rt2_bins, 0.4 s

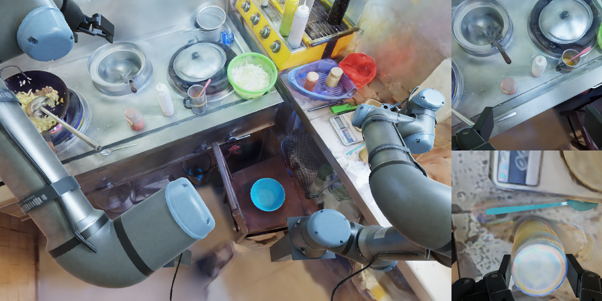R 312 -600 86, 0 0 -100, 34 -94 0, 56. L 439 341 546, 46 -5 -89, -9 -100 1, 88. Camera -134 25 999, 46 -2 -89, -5 -100 -1

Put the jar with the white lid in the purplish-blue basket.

0 128 129 150 128 129 127 209 128 128 128 128 128 128 0
